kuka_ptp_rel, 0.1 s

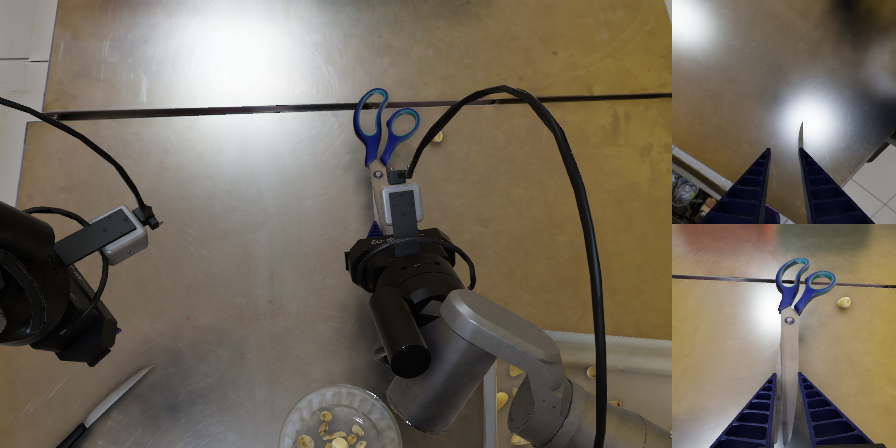R joints -39 -36 45 -113 -5 71 -33, 495 -91 56, 79 14 -60, 17 -99 -1, 23. L joints -63 84 -49 -122 90 75 84, 350 217 142, 17 -20 -96, -77 -64 0, 31. Camera 145 -7 864, 40 -2 -92, -1 -100 2

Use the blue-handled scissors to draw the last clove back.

R: PTP_REL {A1 0.44, A2 -0.14, A3 0.79, A4 0.62, A5 0.19, A6 -2.27, A7 -0.54}
R: GRIP(0.0)
L: GRIP(30.8)
